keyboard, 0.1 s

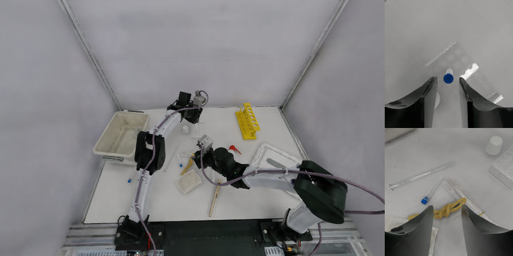R 6 674 383, -68 28 67, 70 0 71, 33. L 12 697 645, 52 65 56, 73 1 -68, 26. Camera 802, -1 77 63, 100 2 0

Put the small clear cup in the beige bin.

L> a11 r5 e2 z36
